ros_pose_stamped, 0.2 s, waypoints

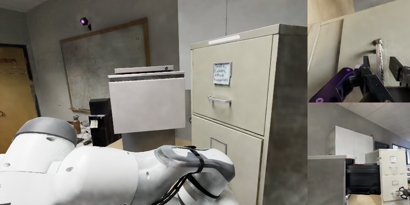R 479 -417 220, 91 35 -22, 30 -19 93, 35. Camera -173 -577 675, 81 55 -21, 55 -83 -6
pose: {position: {x: 0.4793, y: -0.4169, z: 0.2200}, orientation: {x: 0.530, y: 0.576, z: 0.558, w: 0.276}}
gripper: {position: 0.0352}

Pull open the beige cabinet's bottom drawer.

pose: {position: {x: 0.4791, y: -0.4179, z: 0.2209}, orientation: {x: 0.526, y: 0.576, z: 0.559, w: 0.280}}
gripper: {position: 0.0350}
